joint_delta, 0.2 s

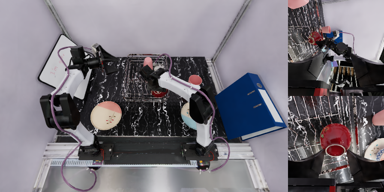R joints 42 116 97 -55 33 47, 365 -68 123, 55 -23 -80, -21 -97 13, 69. L joints 5 98 79 -7 70 -58, 405 175 311, 39 -91 -14, -7 -18 98, 86. Camera -121 11 854, 51 1 -86, 0 -100 -1

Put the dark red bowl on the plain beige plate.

R500501503501495496501 L500500500500500500501
